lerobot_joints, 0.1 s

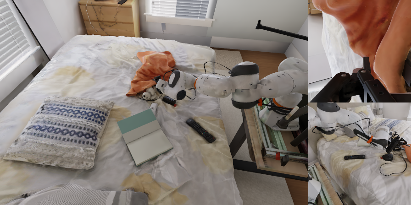R joints 35 84 -62 -85 -66 175 58, 783 -200 84, 60 -69 -39, -24 31 -92, 44. Camera 604 788 962, 12 -66 -74, -98 -18 0
{"j1.pos": 35.5, "j2.pos": 83.6, "j3.pos": -62.1, "j4.pos": -85.5, "j5.pos": -65.8, "j6.pos": 175.2, "j7.pos": 58.3, "grip.pos": 50}

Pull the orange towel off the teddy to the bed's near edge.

{"j1.pos": 32.8, "j2.pos": 84.3, "j3.pos": -60.3, "j4.pos": -81.6, "j5.pos": -66.5, "j6.pos": 172.6, "j7.pos": 56.9, "grip.pos": 49}
